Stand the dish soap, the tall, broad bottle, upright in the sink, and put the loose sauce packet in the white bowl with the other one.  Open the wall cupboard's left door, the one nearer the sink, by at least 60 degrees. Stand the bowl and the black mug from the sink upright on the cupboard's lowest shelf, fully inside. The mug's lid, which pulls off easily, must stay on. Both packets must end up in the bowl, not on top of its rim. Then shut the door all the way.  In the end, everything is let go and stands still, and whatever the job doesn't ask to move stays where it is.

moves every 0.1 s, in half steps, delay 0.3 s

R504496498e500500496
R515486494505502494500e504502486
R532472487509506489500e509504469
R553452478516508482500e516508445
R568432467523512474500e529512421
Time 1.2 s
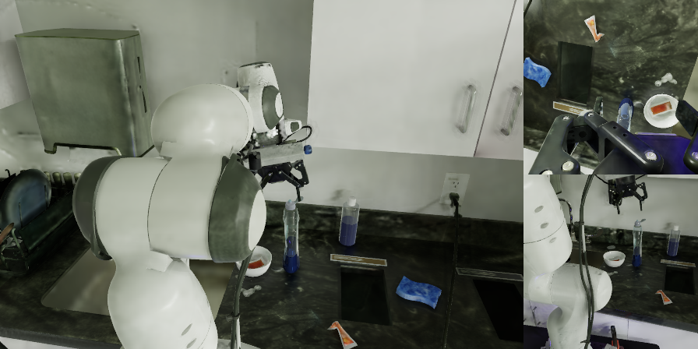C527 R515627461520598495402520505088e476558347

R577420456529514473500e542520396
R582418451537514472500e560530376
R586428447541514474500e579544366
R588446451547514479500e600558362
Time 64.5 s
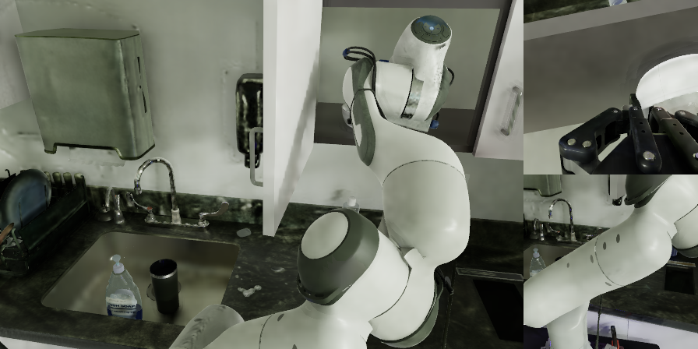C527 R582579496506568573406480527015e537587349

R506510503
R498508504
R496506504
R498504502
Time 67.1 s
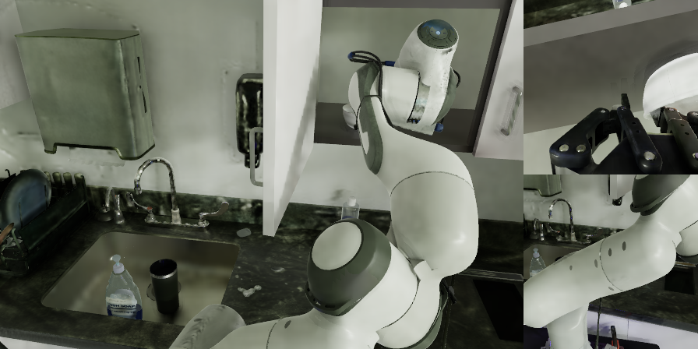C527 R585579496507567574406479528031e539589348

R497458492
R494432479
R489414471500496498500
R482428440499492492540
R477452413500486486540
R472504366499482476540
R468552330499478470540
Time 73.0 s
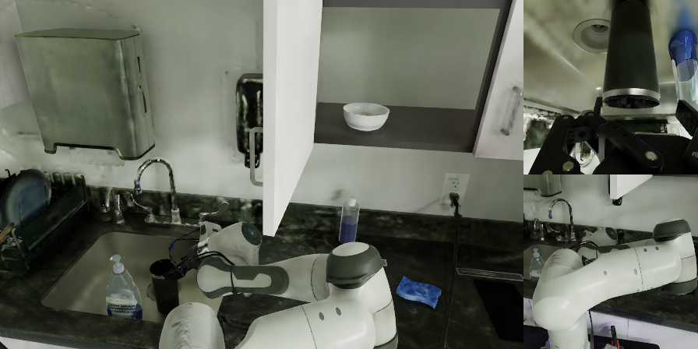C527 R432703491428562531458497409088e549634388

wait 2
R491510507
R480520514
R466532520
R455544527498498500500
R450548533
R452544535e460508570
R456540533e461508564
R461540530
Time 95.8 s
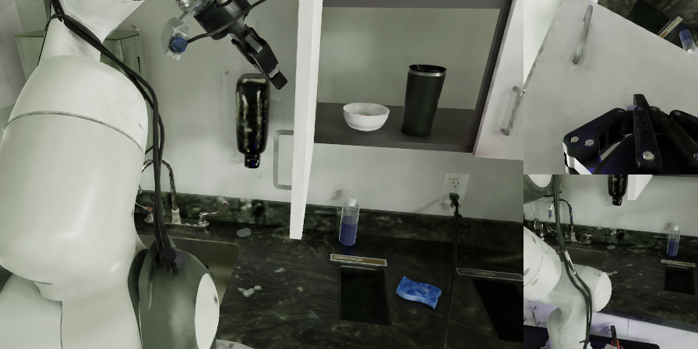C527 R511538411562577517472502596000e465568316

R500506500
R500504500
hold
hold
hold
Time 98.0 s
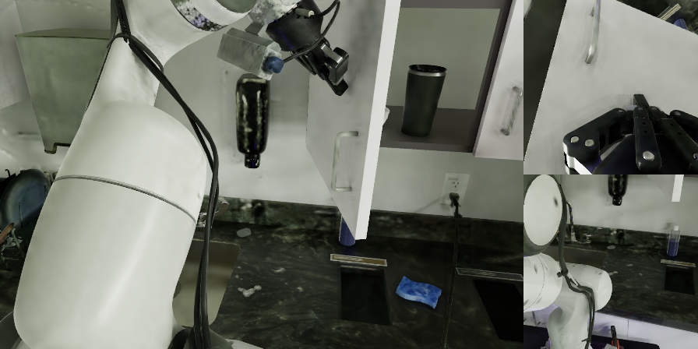C527 R538539405559573533454497589000e472575304

R644492560502474482500
R634490577502474482500
R629486591502476482500e601490547
R623482608500476482500e603482566
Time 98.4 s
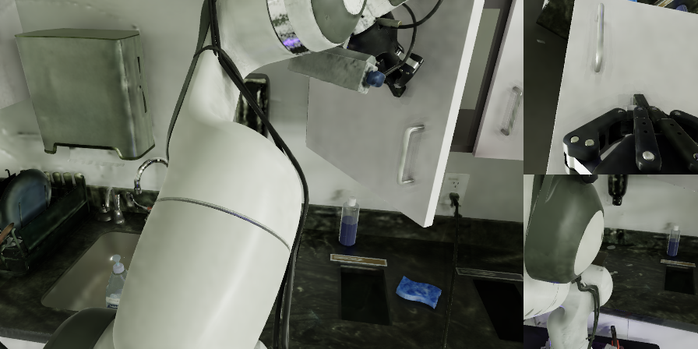C527 R561540409557569544442496581000e484577302

R617476624500476484500
R610470637500478484500
R605466642500480482500
R595462647500480480500
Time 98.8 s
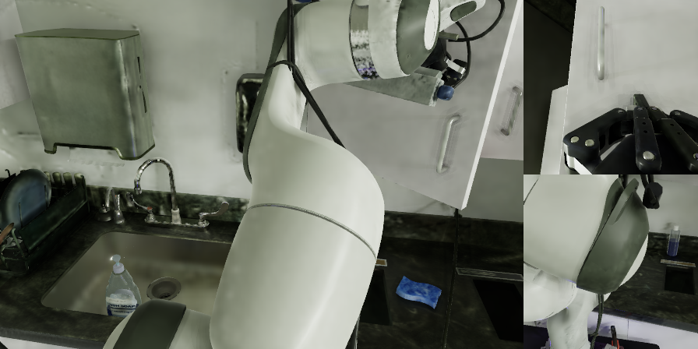C527 R579543419552565556431494572000e496578304

R582462650500482480500
R565460642500482482500
R550460632500484484500e557480619
R531456606498488486500
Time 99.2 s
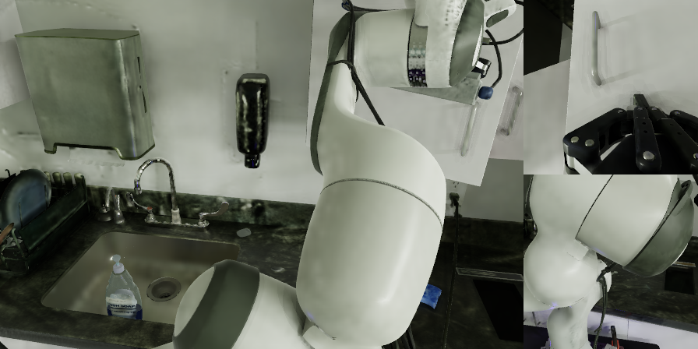C527 R593544437546560565421493562000e509577315

R517454582498492486500
R511454562498496486500
R508454551498498486500
R504456533496500485500
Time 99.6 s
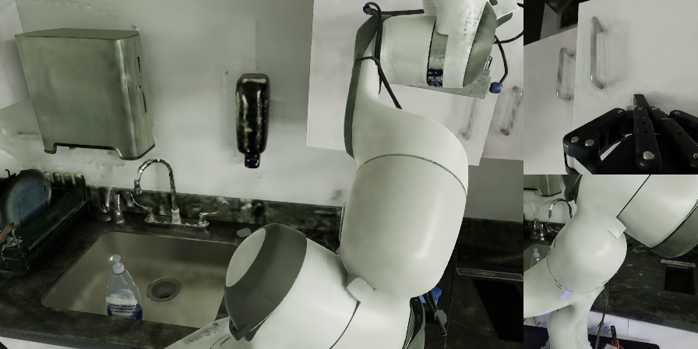C527 R601544454541558570416494554000e518576326

R502456522496502485500
R498456516496502485500
R496458514496502485500
R496460514495502487500
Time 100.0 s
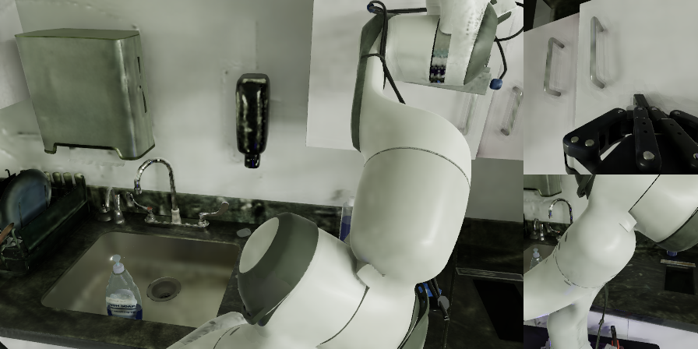C527 R602544459540557572415494552000e521576331

R496462514495502487500
R496462514495502487500
R496462514495502487500
R496466514495504489500
R499474512497504492500
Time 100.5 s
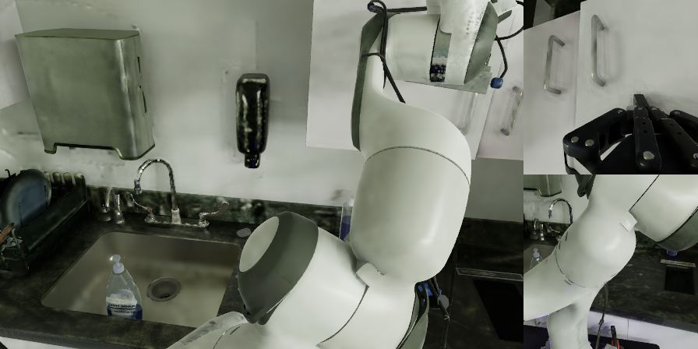C527 R602543459540557572415494552000e521576331

R501486506496504496500
R506498501
R508504497
R507506495
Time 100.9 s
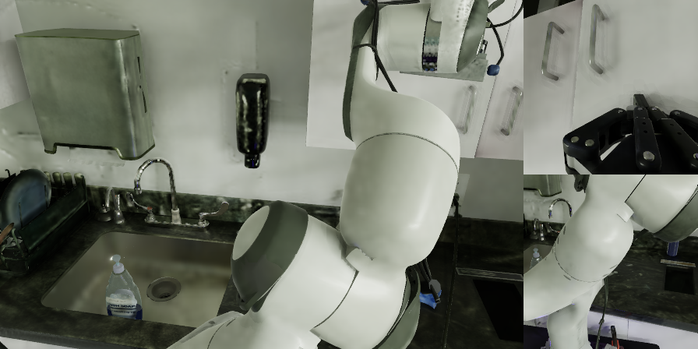C527 R601539461543556571415499552000e519574334

R505508494
R500506496
R496504496
R496502498
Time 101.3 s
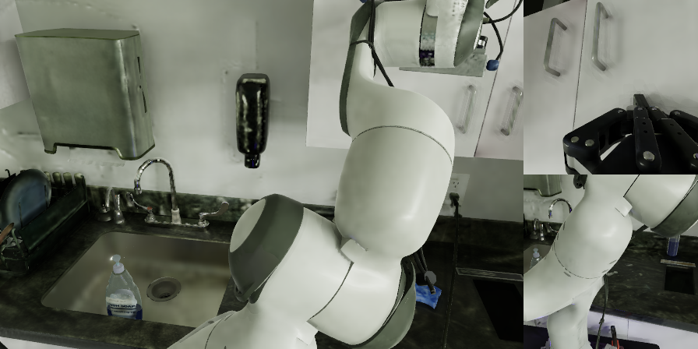C527 R602538462545556570416501554000e519573336

R496502498
R496502498
R496502498
R494502499
R494500499
R494502501
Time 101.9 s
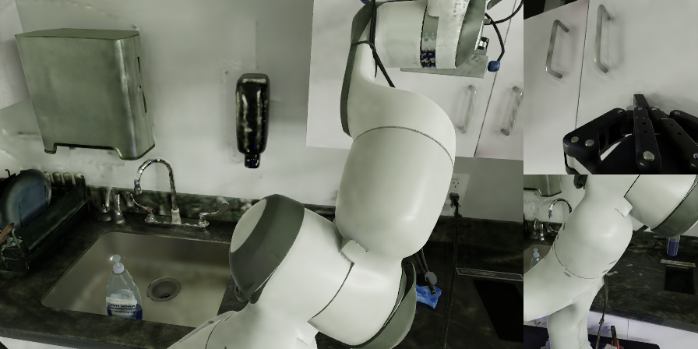C527 R603539461545557569416501554000e519573336

R494502503
R496504504
R498504504
R491500487500500500540
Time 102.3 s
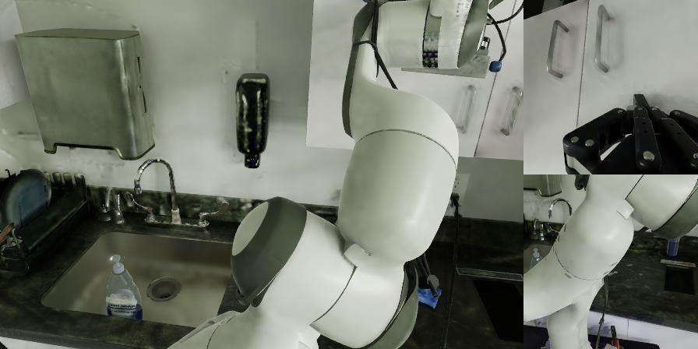C527 R602538461544556570416500554000e519573335

R487492470500500500540
R480486445500500500540
R476482425500502500540
R475482417500502498540
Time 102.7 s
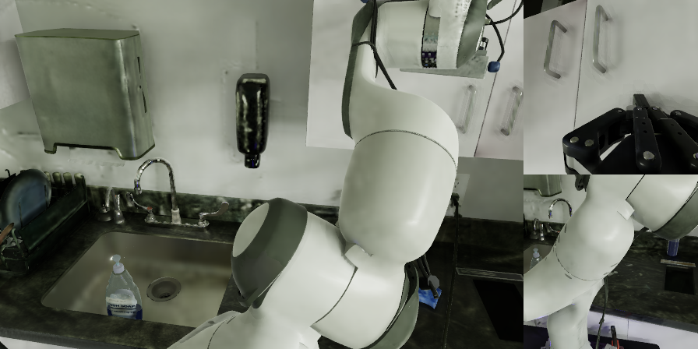C527 R601538461544556570415500553008e519574334

R473486417500502498540
R477494435498502500533
R483502454496500500520
R492512481496500500507
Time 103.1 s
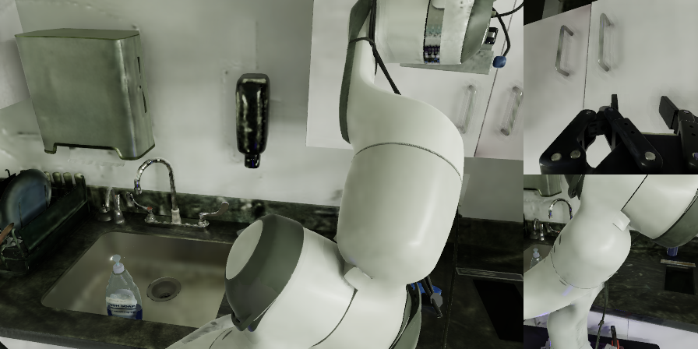C527 R598534451543555571415499553061e518575329

R498516502
R501518508
R501516508
R503514506
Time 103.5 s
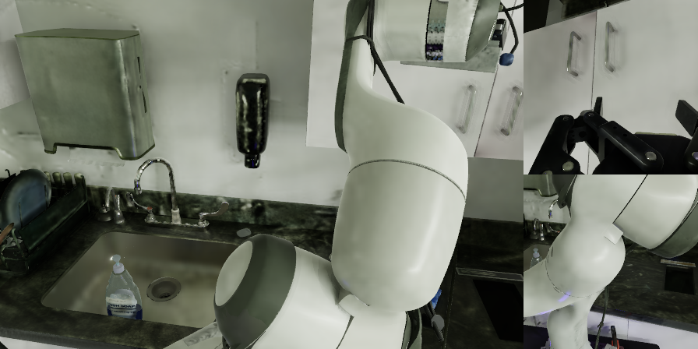C527 R595531444543555571415499553088e516576323

R504512504
R506512505
R506510503
R506510503
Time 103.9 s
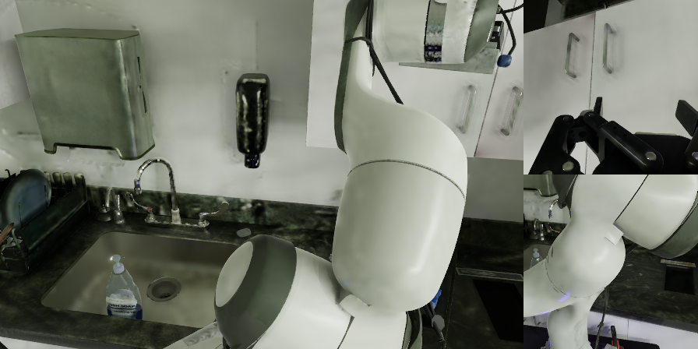C527 R595532445543556571415499552088e516576323

R506508501
R506504501
R506500501
R504498500
R502498500
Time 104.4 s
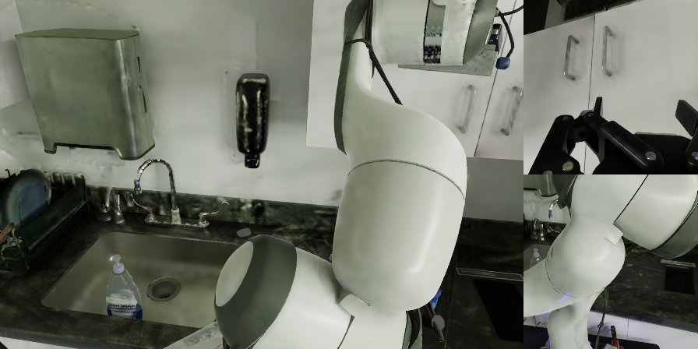C527 R595534445543556571415499552088e516576323

hold
hold
hold
hold
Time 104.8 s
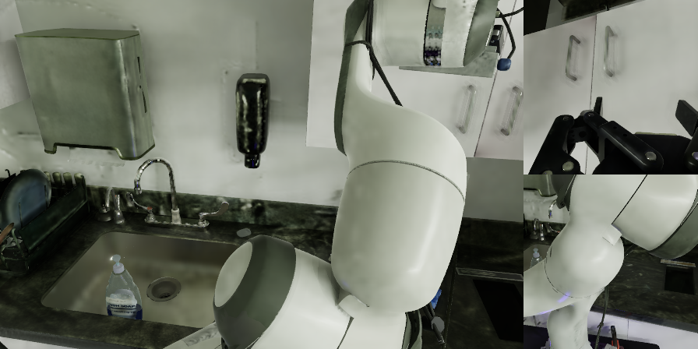C527 R595534445543556571415500552088e516576323

hold
hold
hold
hold
hold
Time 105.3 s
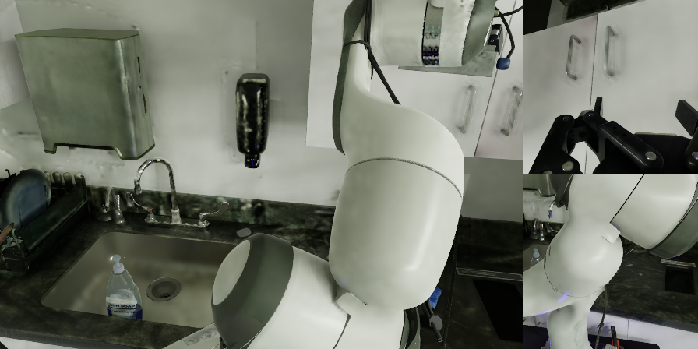C527 R595534445544556570415501553088e516576323

hold
hold
hold
hold
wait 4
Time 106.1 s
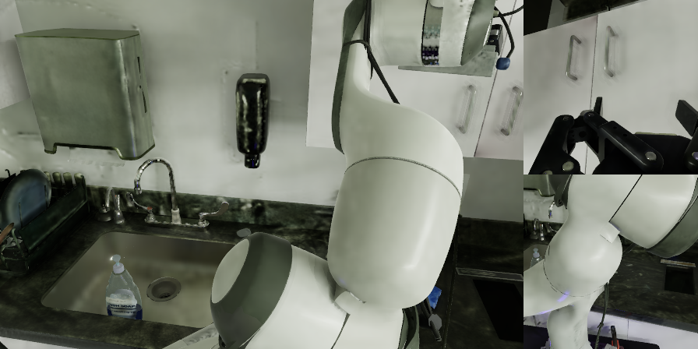C527 R595534445544556570415500553088e515575323

hold
hold
hold
hold
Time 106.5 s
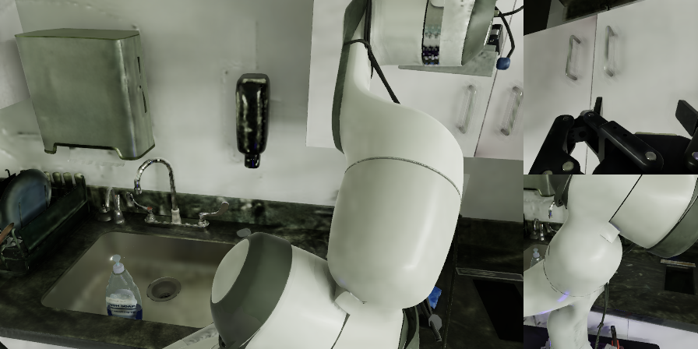C527 R595534445544556570415500553088e515575323

hold
hold
hold
hold
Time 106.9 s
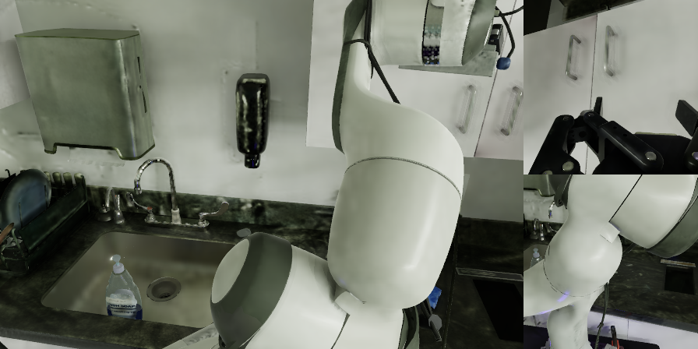C527 R595534445544556570415500553088e515575323

done
